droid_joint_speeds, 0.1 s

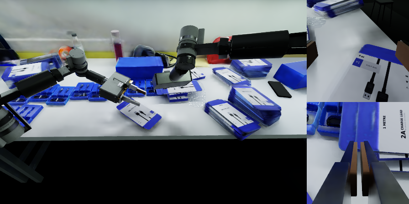R joints 20 98 -20 -68 79 60 73, 705 -53 104, 63 13 -77, 20 -98 0, 3. L joints 9 77 -12 -56 -146 67 78, 633 63 98, -26 -91 -31, -96 28 0, 74. Torso joints 406. Base. Camera 134 2 536, 73 0 -68, 1 -100 0

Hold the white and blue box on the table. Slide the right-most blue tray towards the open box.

[0.00, 0.00, 0.00, 0.00, 0.00, 0.00, 0.00, 0.97, 0.00, 0.00, 0.00, 0.00, 0.00, 0.00, 0.00, 0.00, 0.000, 0.005, 0.046, -0.04]
